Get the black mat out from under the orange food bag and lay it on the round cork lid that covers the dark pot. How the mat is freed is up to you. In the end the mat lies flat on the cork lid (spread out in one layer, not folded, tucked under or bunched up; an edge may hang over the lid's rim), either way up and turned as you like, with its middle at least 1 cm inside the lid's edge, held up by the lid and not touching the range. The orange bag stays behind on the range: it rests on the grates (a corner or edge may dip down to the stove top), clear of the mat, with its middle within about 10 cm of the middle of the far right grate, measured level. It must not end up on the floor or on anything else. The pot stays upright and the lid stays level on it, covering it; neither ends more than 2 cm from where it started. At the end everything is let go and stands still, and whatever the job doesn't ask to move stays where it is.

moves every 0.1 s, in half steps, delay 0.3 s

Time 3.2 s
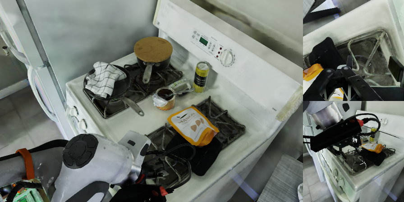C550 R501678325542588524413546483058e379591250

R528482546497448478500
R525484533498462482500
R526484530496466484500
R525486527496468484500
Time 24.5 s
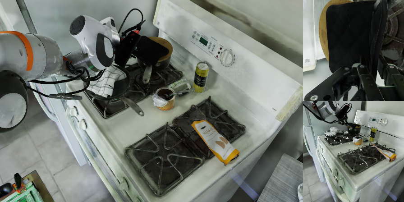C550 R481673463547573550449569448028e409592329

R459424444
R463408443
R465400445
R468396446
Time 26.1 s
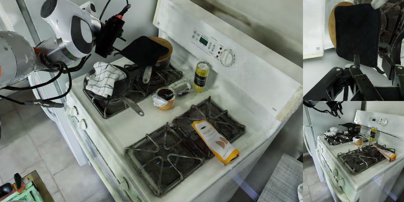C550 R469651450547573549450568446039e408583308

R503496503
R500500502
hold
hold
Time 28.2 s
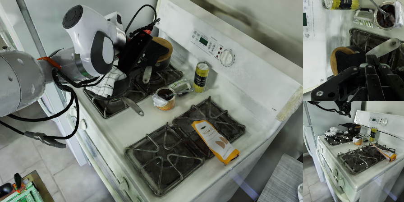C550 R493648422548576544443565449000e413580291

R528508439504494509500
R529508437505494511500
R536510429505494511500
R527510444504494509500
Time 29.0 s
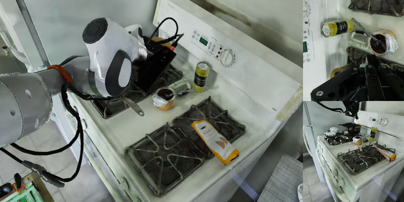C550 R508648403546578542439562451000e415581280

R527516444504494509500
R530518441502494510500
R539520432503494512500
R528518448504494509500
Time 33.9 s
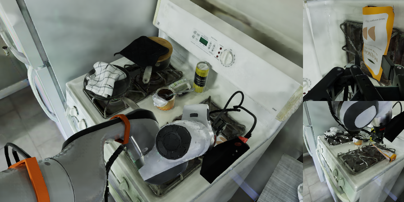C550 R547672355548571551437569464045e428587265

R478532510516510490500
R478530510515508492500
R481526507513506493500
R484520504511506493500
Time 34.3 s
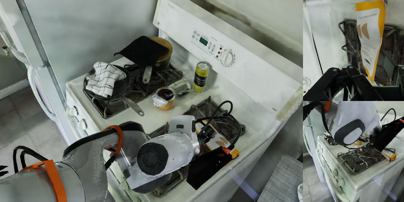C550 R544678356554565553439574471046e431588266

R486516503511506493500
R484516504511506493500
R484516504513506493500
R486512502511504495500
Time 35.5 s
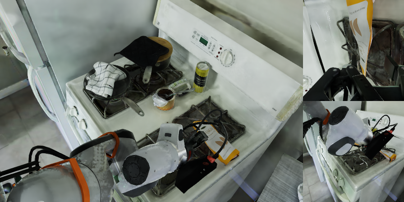C550 R540684358560558555443579479046e436590268

hold
hold
hold
hold
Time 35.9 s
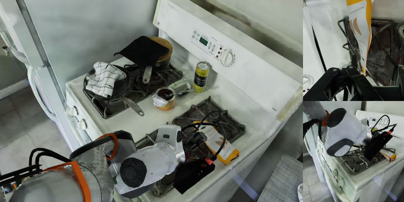C550 R540684358560557556443580481046e437590268

R513512511
R524524523
R533528531
R538524536
R537516534
R533506525
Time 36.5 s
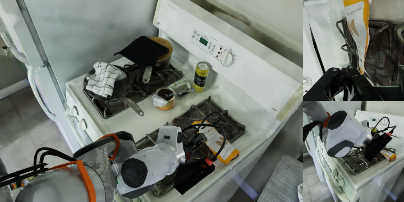C550 R541687359560557555442579480046e440592269

R532502521
R531500517
R531498517
R531498517
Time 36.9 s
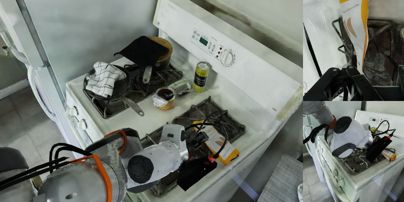C550 R543691363559558556442579480046e445594272

R532496519
R532496519
R529494515
R526490512
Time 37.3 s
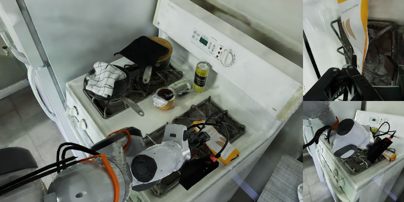C550 R545693364559558556442579480046e448596273

R523486509
R520484507
R520482507
R516484506
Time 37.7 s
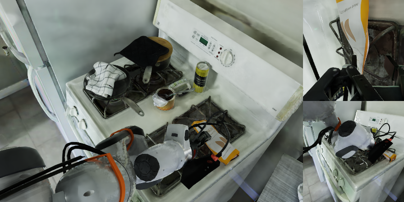C550 R546695365559558556442579480046e449597274

R512490505
R505496503
hold
hold
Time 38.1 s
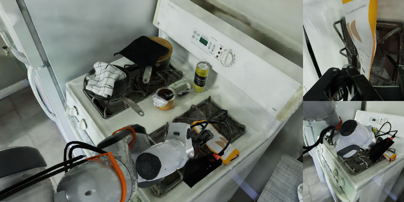C550 R549692366560557556443580481046e450597274

hold
R500500498500500500460
R500500498500500500460
R500500498500500500460
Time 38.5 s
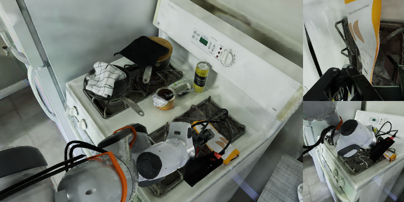C550 R549692366560557556443580481046e450597275

R500500498500500500466
R500500498500500500475
R498502499498500500484
R498502499499500502488
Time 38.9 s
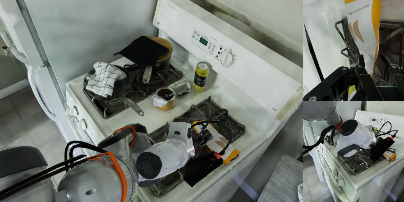C550 R549692366561556556443580481017e450597275

R498502499499500502490
R496502499498498500491
R496502499498498500492
R496502499498498500492
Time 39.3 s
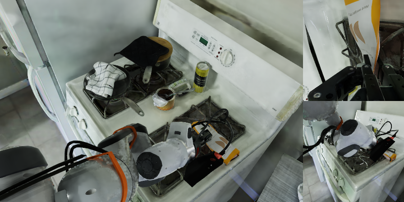C550 R549692366561556556443580481009e450597275

R496502499
R496502499
R496502499
R496502499
R496502499
R496502499
R496502499
R496502499
R498496490
R499490480
R499470480
R499452480
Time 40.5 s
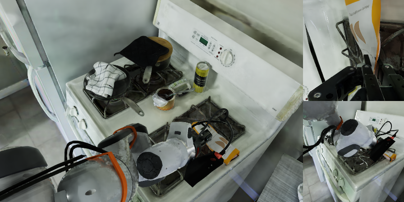C550 R549692366560557556443580480009e450597274

R498436500
R497426521499504494492
R497440552496504493492
R497454577493504489493
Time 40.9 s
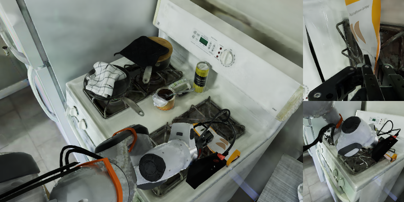C550 R549689364558558557443579478008e447595273

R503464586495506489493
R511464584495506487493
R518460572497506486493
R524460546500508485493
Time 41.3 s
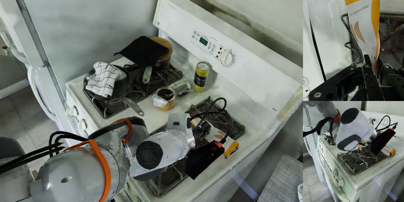C550 R546686372558560555444578473008e443592279

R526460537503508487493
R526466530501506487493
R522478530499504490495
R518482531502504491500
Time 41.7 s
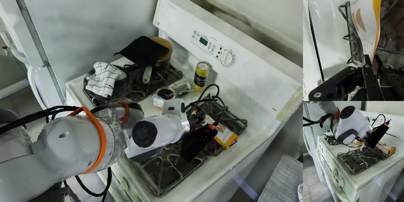C550 R545684381560560553447579471006e441591290

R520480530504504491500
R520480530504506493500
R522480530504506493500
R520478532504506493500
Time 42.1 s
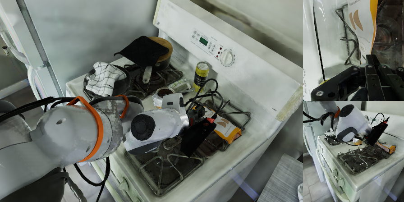C550 R545684384561560552449580468000e440590294

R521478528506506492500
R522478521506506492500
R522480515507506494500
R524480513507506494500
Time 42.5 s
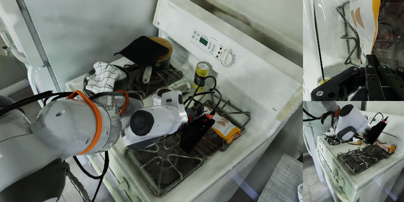C550 R545684387561560551449580467000e440590297

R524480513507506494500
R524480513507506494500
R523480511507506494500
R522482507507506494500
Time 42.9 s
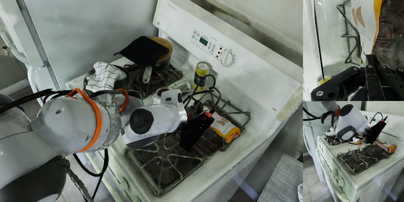C550 R545684387562560551450580467000e440591298

R522482507507504494500
R522482507507504494500
R520486507505504495500
R514494507503504497500
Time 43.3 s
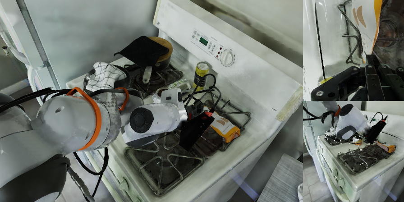C550 R545683388562560551450580467000e440591298

R507500504
R503502503
R502504501
hold
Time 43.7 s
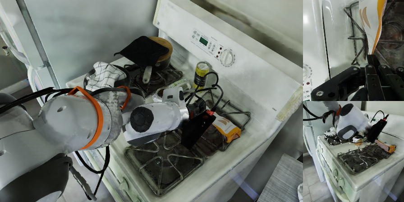C550 R548681389565557551451582470000e440591299

hold
R500504500
R500504498
R490512494
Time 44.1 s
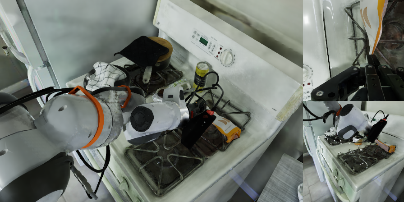C550 R548681389565557551451582470000e441591299

R482522488
R475534482
R467546477
R463556476
R461560477497496505500
R462558481498494507500
R465552484500494506500
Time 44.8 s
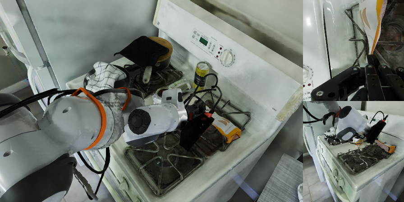C550 R547682387567555550452583472000e442592299

R472534488
R473522490
R472512495
R472510495
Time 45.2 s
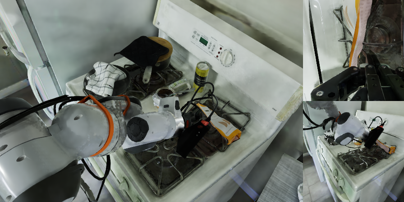C550 R545691385565557550450582471000e446594298

R471510493
R473508492
R474506494e489492497
R476500496e487490497
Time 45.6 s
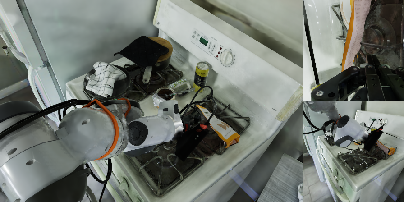C550 R544693385565557550450582471000e448596297

R478498493
R478498493
R476498496
R478498493
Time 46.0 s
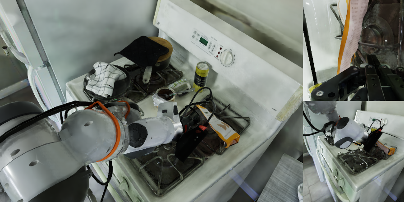C550 R544694384565557550451582471000e448596297

R485494491
R491492490
R498492490
R499494494
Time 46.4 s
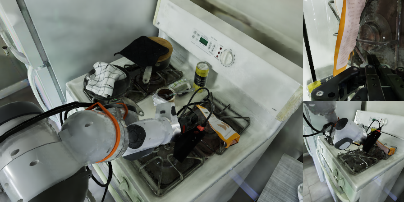C550 R542695385564557552451582471000e448596297

hold
hold
R501504504
R501504504
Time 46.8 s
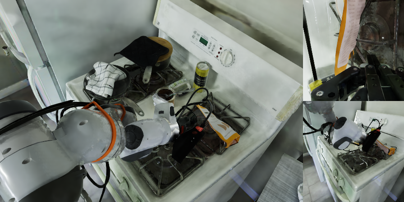C550 R541693383565557551451582471000e446594297

R501504504
R503502503
R503502503
R503500503
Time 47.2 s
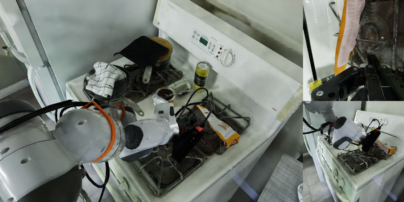C550 R541693384564557551451582470000e446594297

R503500503
R503500503
R505500503
R505500503
R503500503
R502500501
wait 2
R498498490507510511532
R493494481514518521532
R489490472518526531529
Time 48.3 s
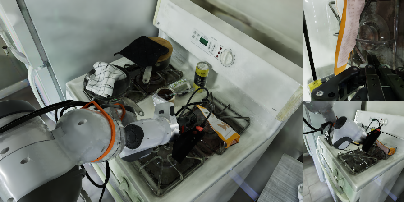C550 R541693384564557551451582470000e446594297

R484484463519530534521
R479480460520532536512
R474480455520532538500
R472484455518534539500
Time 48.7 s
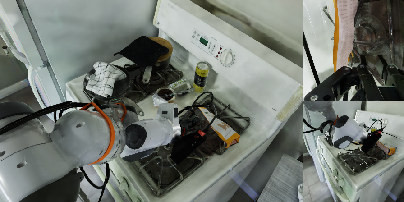C550 R541694382561561550438577482028e444593294

R472492454518534539500
R476498461518534539500
R478502469518534539500
R483508475518534539500
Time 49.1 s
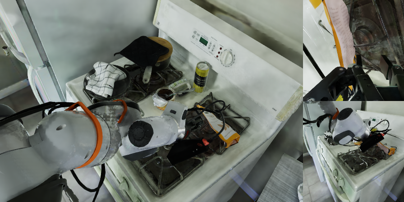C550 R541690377556566549423564502032e439589291

R487506483518532539500
R491504490518532539500
R496502491520532538500
R499500494521532540500
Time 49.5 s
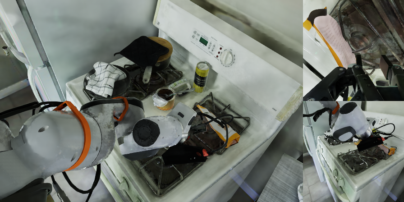C550 R540690374551572548414547521032e435587289

R500502494521532540500
R501502496521534540500
R503504495520534538500
R503504497520534538500
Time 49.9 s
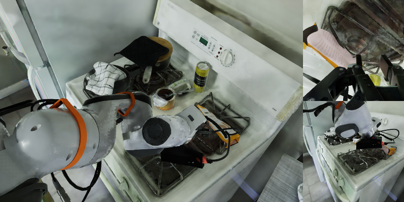C550 R540690374543575549411526538032e434587288

R502504501520532538500
R503504503522532540500
R503506505522532540500
R504508507522532540500
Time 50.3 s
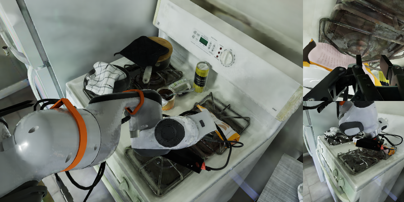C550 R542690373536578551416504554032e435587288

R503510512524532539500
R507520519520526532500e536518487
R510526522514518523500e542522487
R508530525510512516500
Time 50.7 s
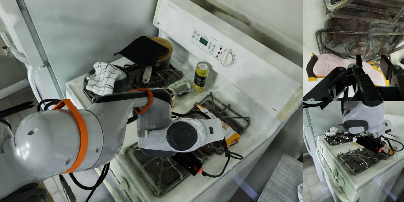C550 R543690372530579554426483566032e436588288

R508530523505506511500
R508530523503504505500
R507528521
R507526521
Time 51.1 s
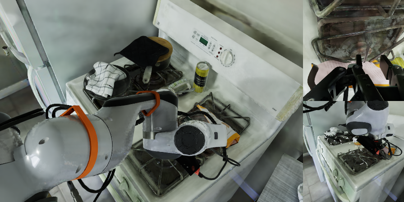C550 R544692374527578557434472569032e440590286

R507526519
R506522517
R505518513
R506514509
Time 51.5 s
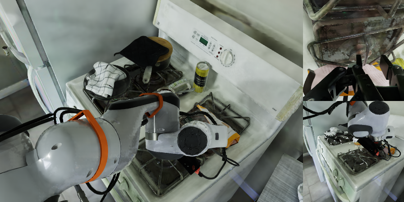C550 R544695376526578558434471569032e443591286

R506512507
R503512505
R501510506
R501508504
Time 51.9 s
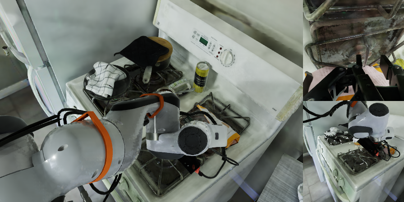C550 R545696377526577558434470569032e444592286

hold
hold
hold
hold
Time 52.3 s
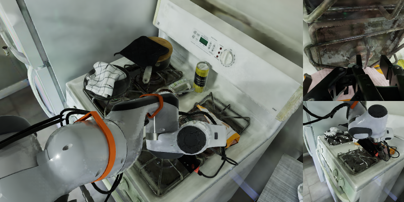C550 R545697378527578557435471570032e445593287

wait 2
R501508506
R503518514
R505526519
R506530523
R507526521
R508518515
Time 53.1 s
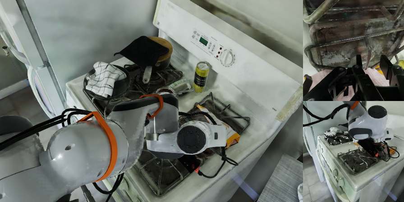C550 R545699379527578557435472570032e447594287

R509514512
R509512510
R509512512
R507514513
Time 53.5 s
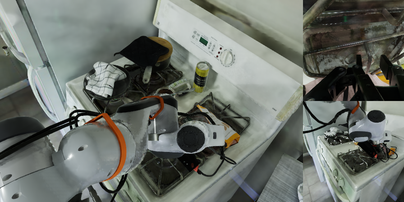C550 R546702381527578557435471570032e450596288

R507510511
R506506509
R505502505
R505498503
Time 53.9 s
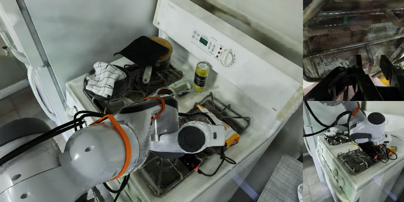C550 R546705383527578557435471570032e451598289

R504496501
R502496501
hold
hold
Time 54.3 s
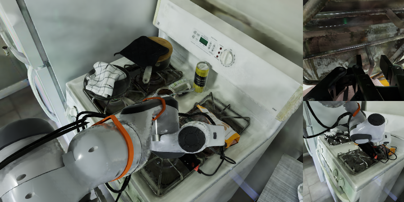C550 R547705383527578557435471570032e452598289

hold
hold
R500500500500500500468
R500500500500500500468
R500500500500500500471
